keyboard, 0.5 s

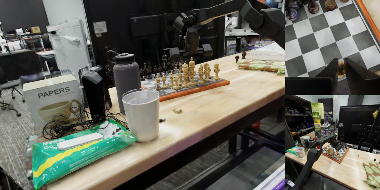R 207 196 906, 1 83 55, 100 -1 0, 7. Camera 295, -4 35 94, 99 11 0

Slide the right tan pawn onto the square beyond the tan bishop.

> d5 s10 k3 x6
